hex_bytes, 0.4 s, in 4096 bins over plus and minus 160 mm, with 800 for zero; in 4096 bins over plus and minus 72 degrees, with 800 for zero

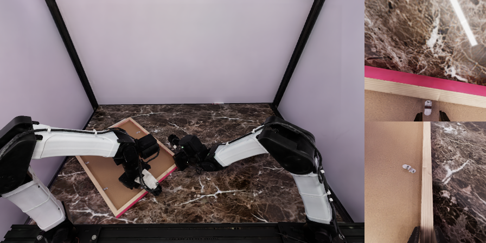R -35 646 491, -55 62 56, 71 -1 70, 14. L -174 634 347, 1 100 2, -54 2 -84, 16. Camera 671, -1 66 75, 100 1 0

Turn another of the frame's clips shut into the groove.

800800800800800800FFF7F97FF80B7F8802808D11
